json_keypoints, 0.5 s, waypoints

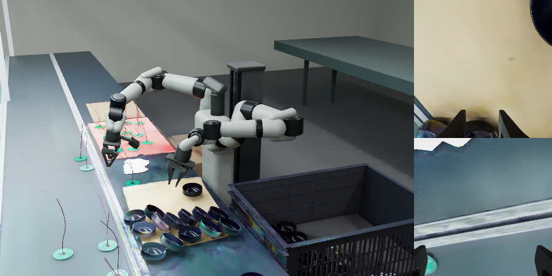R 478 -62 71, 18 -6 -98, 25 97 -1, 76. L 303 269 89, 33 -1 -94, -82 49 -29, 23. Base. Camera 716 1760 822, -32 -88 -34, -94 34 0
{"right": {"points": [456.9, -54.4, 188.4, 466.6, -108.1, 71.2, 490.2, -15.0, 69.8]}, "left": {"points": [263.0, 269.5, 202.0, 284.7, 279.4, 82.4, 320.3, 258.3, 95.0]}, "base": [0.0, 0.0, 0.000]}

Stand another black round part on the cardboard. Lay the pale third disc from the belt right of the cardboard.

{"right": {"points": [490.3, -105.2, 185.2, 497.2, -159.0, 67.6, 523.5, -65.3, 66.6]}, "left": {"points": [269.4, 299.4, 199.6, 309.9, 310.2, 85.0, 344.0, 289.1, 103.6]}, "base": [-0.2, 0.0, 0.000]}
